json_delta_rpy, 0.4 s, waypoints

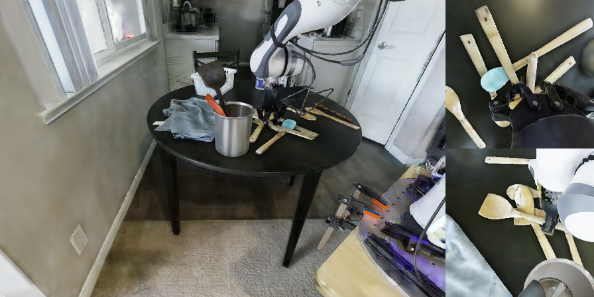R 592 -17 31, -10 3 -99, 28 96 0, 40. Camera 68 655 456, 65 -52 -55, -61 -79 2

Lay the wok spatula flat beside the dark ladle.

{"arm": {"position": {"x": -2.9, "y": 0.3, "z": 0.1}, "rotation": {"roll": 0.0, "pitch": 0.2, "yaw": -0.1}}}
